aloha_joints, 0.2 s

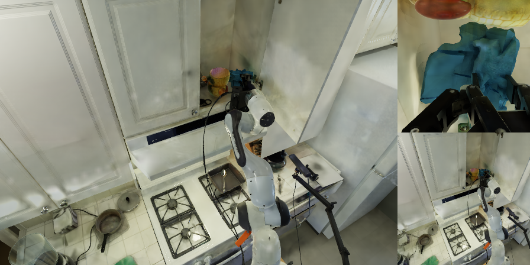R joints -9 19 -23 -50 29 159 71, 708 -323 875, 94 -34 3, -3 1 100, 35. Camera -80 395 1437, 64 -37 -67, -50 -87 0
[-0.163, 0.339, -0.400, -0.879, 0.515, 2.775, 1.235, 0.40]

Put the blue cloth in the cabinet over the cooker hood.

[-0.192, 0.416, -0.403, -0.774, 0.523, 2.759, 1.263, 0.01]
